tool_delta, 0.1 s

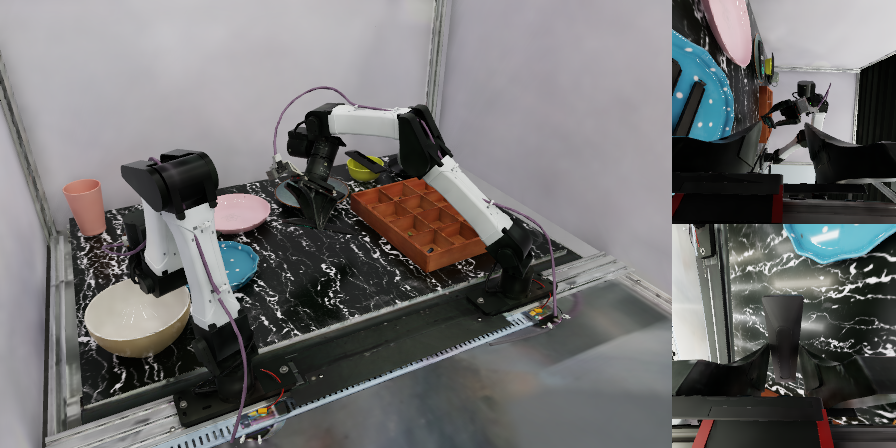R -51 608 1042, -32 72 -62, -49 43 76, 44. L -269 554 961, 29 1 96, -2 -100 2, 67. Camera 705, 0 51 86, 100 0 0

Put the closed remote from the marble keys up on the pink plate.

R524492485508525519485 L500500500500500500501
